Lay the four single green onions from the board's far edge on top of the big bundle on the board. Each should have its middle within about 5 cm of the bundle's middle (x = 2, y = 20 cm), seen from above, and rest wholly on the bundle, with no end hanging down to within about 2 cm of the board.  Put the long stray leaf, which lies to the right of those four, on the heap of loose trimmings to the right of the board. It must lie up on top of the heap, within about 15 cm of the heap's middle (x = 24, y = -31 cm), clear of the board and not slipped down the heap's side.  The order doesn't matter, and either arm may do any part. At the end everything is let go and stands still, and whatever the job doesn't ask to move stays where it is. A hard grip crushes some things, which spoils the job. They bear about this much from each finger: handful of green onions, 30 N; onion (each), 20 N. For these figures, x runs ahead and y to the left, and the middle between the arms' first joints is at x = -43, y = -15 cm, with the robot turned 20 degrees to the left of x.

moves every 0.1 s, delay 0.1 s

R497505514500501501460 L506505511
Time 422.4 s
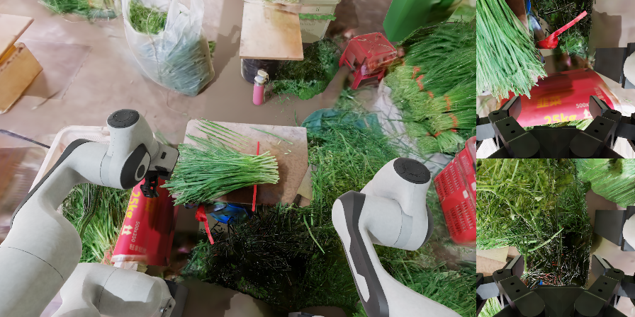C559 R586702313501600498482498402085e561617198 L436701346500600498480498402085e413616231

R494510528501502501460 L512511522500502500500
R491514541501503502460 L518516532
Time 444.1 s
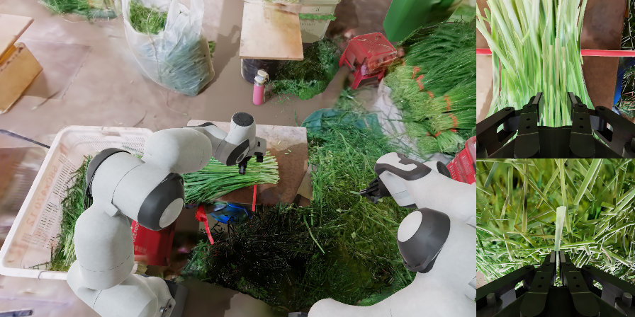C559 R628761363467593518454501411004e601627275 L504755389500600499493499400032e447626309

R504503510 L501500503
R503502508 L500501502
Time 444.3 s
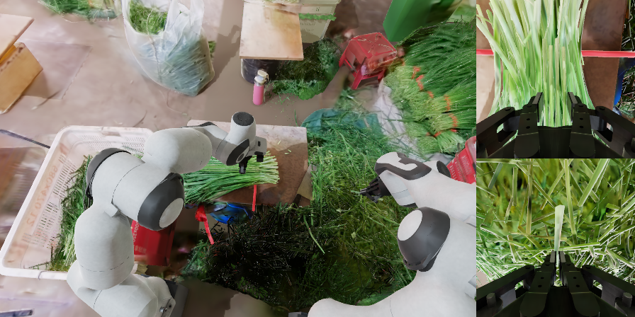C559 R629762365467593519454502411004e602628276 L504755389501600500493500400032e447626309

R501501505 L500502501
R500500503 L500502500
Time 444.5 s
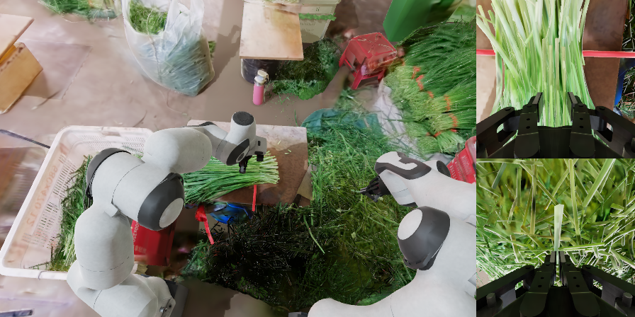C559 R629762366467593519454502411004e602628276 L504754389501600500493500400032e447626309

L500502500
L500502500
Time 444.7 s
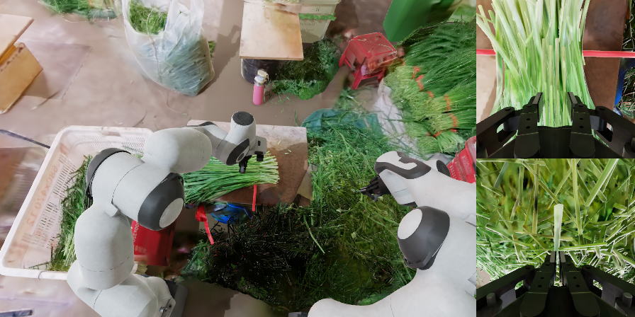C559 R629762367468593520454503411004e602628277 L504754389501600500493500400032e447626309

L500502500
L500502500
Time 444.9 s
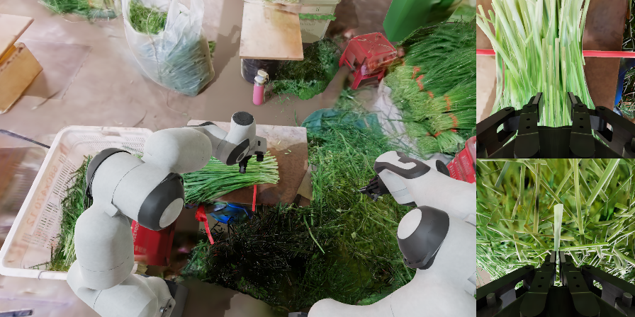C559 R629762367468593520454503411004e602628277 L504755389501600500493500400032e447627309

R500500498
R500500498
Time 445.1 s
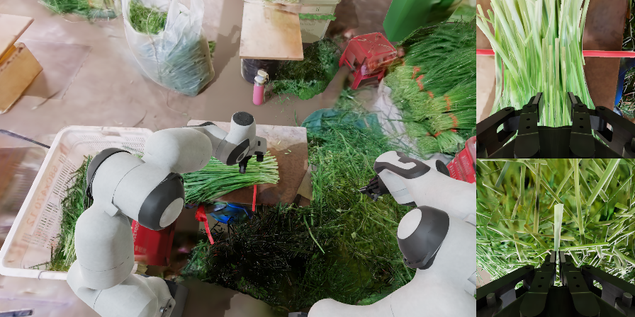C559 R629762367468593520454503411004e602628277 L504755389501600500493500400032e447627309

R500500498
R500500498
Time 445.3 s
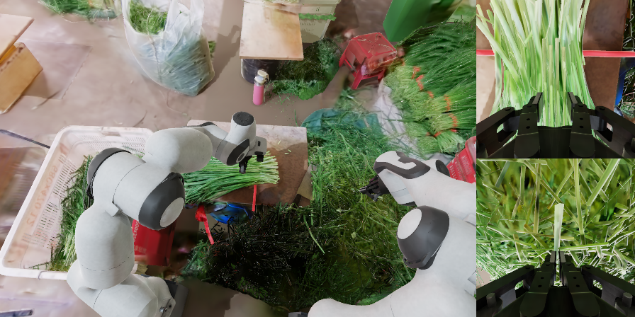C559 R629762367468593520454503411004e602629277 L504755390501600499493500400032e447627310

R500500498
R500500498
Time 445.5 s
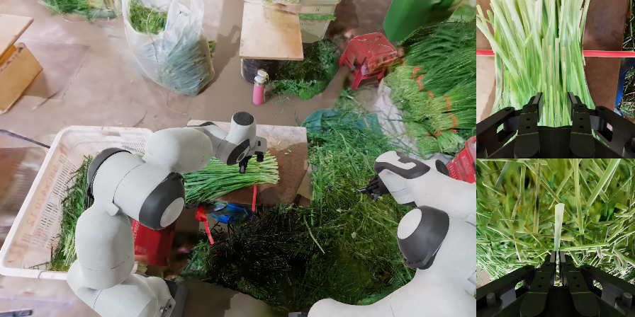C559 R629762367468593520454503411004e602629277 L504755390500600499493499400032e447627310

hold
hold
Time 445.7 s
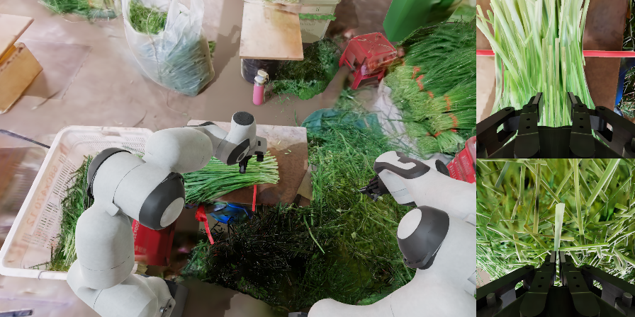C559 R629762367468593519454503411004e602629277 L504755390500600499493499400032e447627310

hold
hold
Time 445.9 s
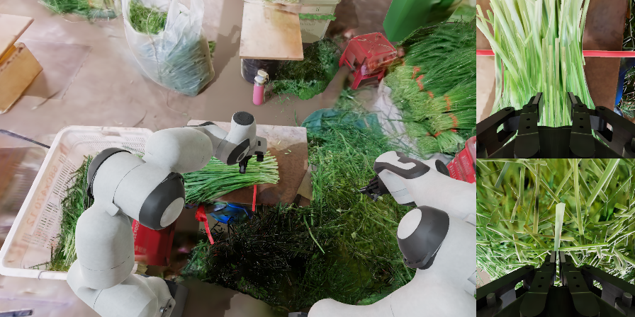C559 R629762367468593519454503411004e602629277 L504755390500600499493499400032e447627310

R499499498500500500522 L500500500500500500514
R499499498500500500522 L500499500500500500514
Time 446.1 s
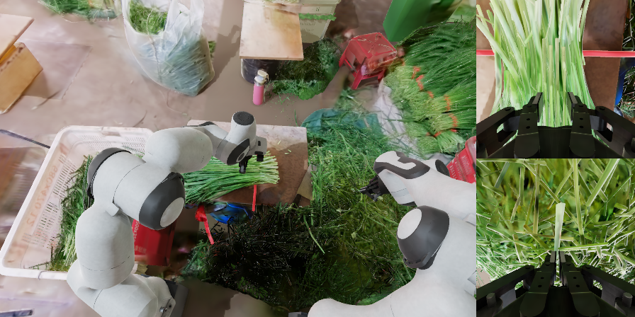C559 R629762367468593519454503411005e602629277 L504755390500600499493499400033e447627310

R499496498500500500520 L500497500500500500511
R499493498500500500512 L500494500
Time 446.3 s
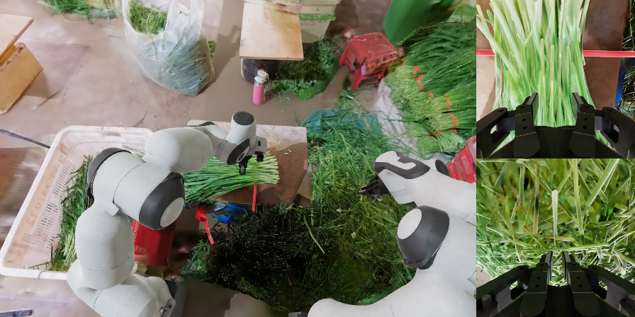C559 R629762367468593519454503411018e602629277 L504755390500600499493499400044e447627310

R499476499 L500477500
R499459499 L500461500
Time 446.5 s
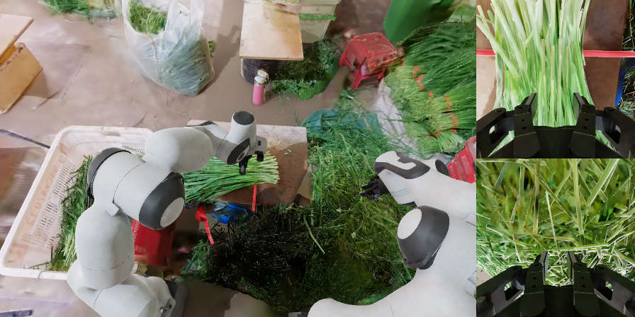C559 R629762367468593519454503411026e602628277 L504755390500600499493499400045e447627310

R499438498 L499441499
R497422496 L498426498
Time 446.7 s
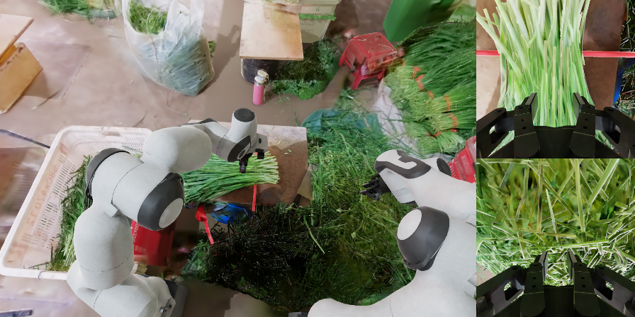C559 R630758368469593520453503412026e601627276 L505750390500600499493499400045e446626308

R496436494 L498441496
R495457492 L497463495
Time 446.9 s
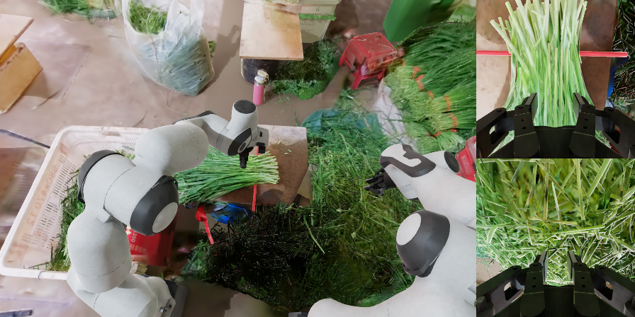C559 R630746369469593521453504412026e598623272 L505737391500600499493499400045e444622304

R494479490 L497485494
R494494489 L497500494
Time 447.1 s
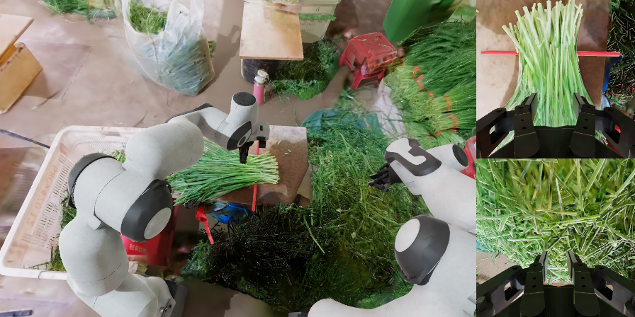C559 R630740369469593521453505412026e596621269 L505732391501600500493500400045e443620302

R495500491 L497505494
R497500494 L498505495
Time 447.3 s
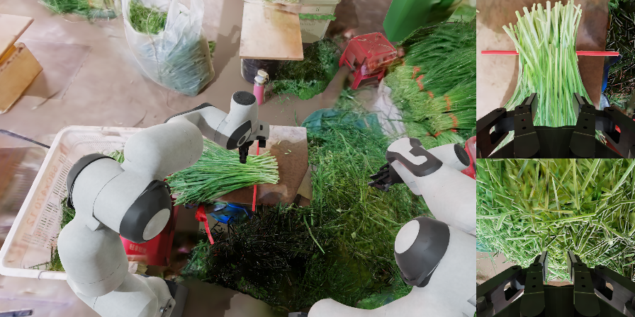C559 R630741368468593520453503412026e595621269 L505733391500600499493499400045e443620302

R498497498 L499503496
R499495500 L500501498
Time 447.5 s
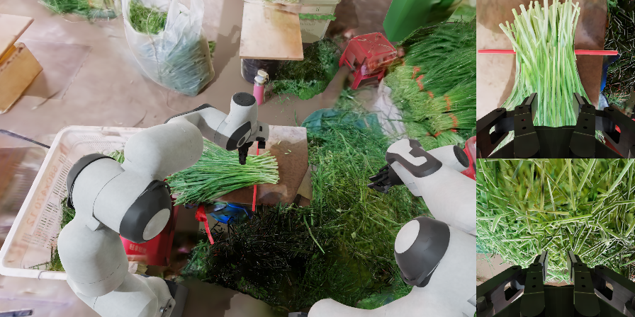C559 R629742366468593519453502412026e595620269 L504734390500600499493499400045e443620302

R500495501
R500497500
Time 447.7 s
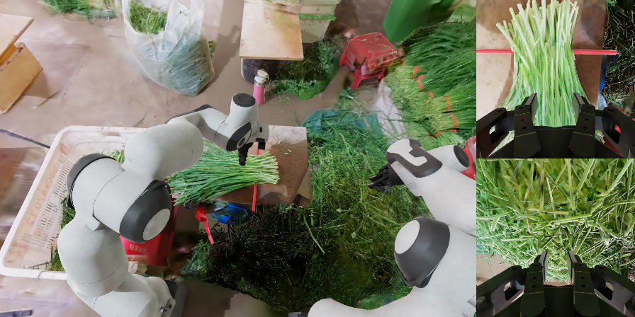C559 R629741366468593519454502411026e595620269 L504734389500600498492498400045e443620302

L500498501
L500498501
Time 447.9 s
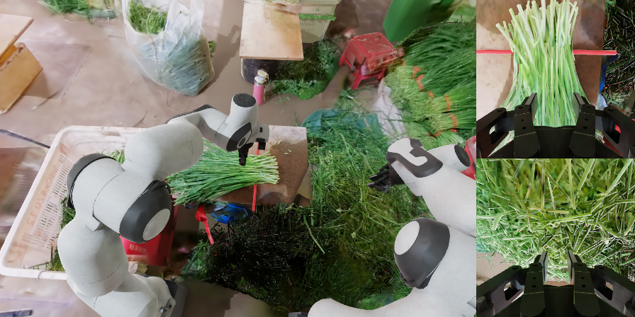C559 R629740366468593519454503411026e595620268 L504734389500600499492499400045e443620302

hold
hold
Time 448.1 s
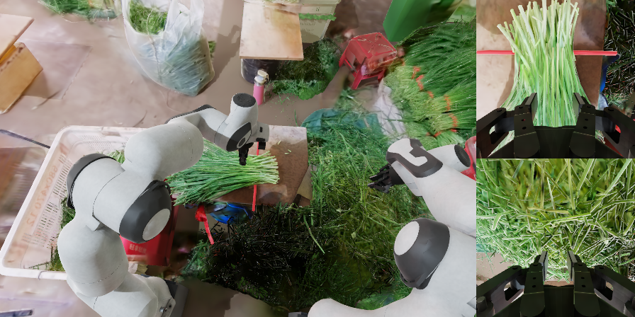C559 R629740366468593519454502411026e595620268 L504734390500600499492499400045e443620302

hold
hold
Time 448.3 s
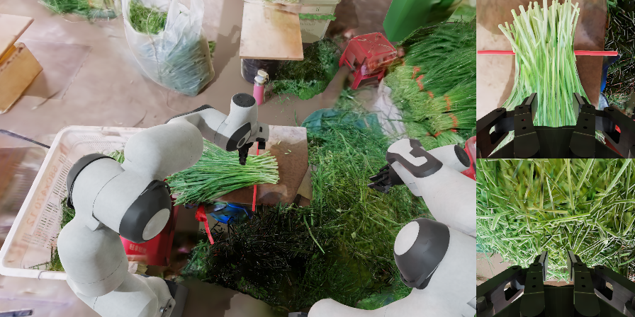C559 R629740366468593519454502411026e595620268 L504734390500600499492499400045e442620302

hold
hold
hold
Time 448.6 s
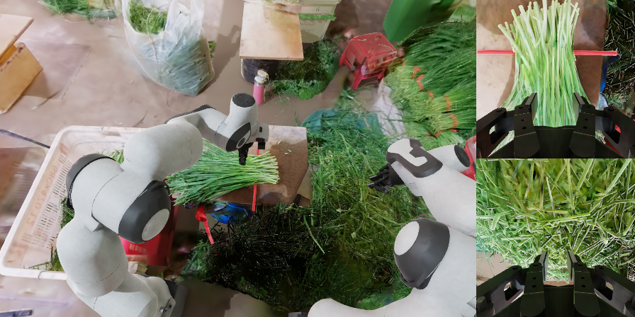C559 R629740366468593519454502411026e595620268 L504734390501600499492499400045e442620301

hold
hold
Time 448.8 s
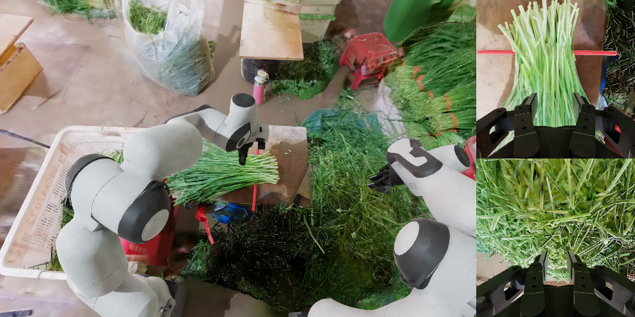C559 R629740366468593519454502411026e595620268 L504734389501600499492499400045e442620301

hold
hold
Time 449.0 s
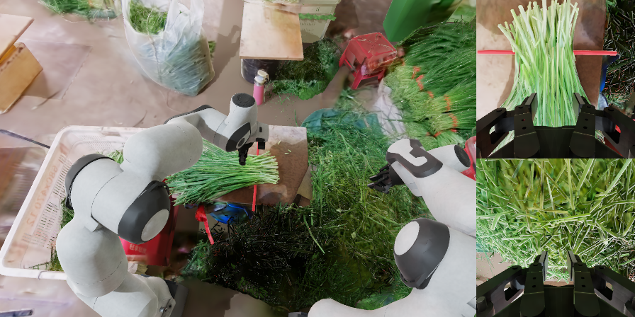C559 R629740366468593519454502411026e595620268 L504734389501600499492499400045e442620301

hold
hold
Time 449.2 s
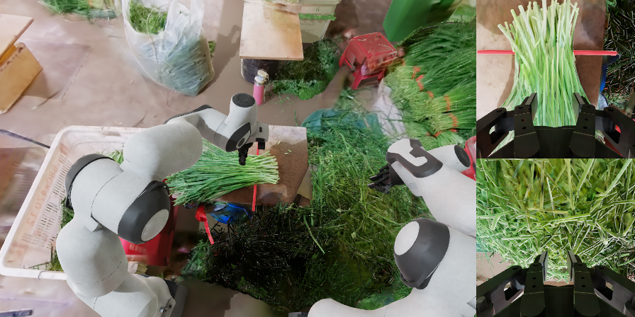C559 R629740366468593519454502411026e595620268 L504734389501600499492499400045e442620301

hold
hold
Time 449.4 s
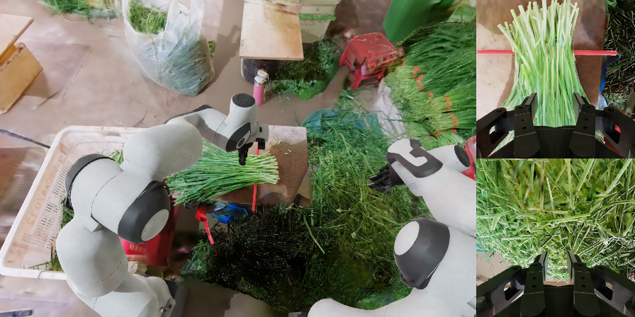C559 R629740366468593519454502411026e595620268 L504734389501600499492499400045e442620301

hold
hold
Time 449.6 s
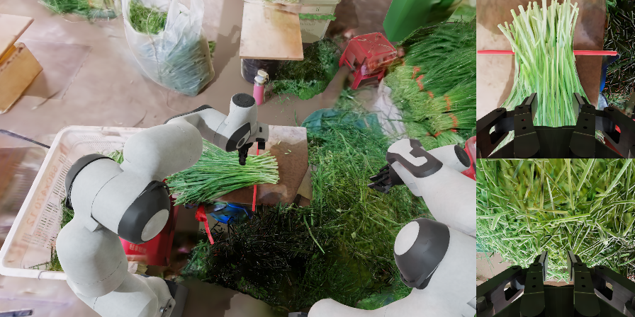C559 R629740366468593519454502411026e595620268 L504734389501600499492499400045e442620301

hold
hold
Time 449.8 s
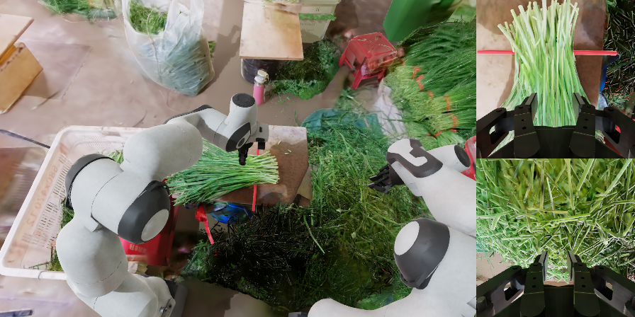C559 R629740366468593519454502411026e595620268 L504734389501600499492499400045e442620301

hold
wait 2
R500500502
done
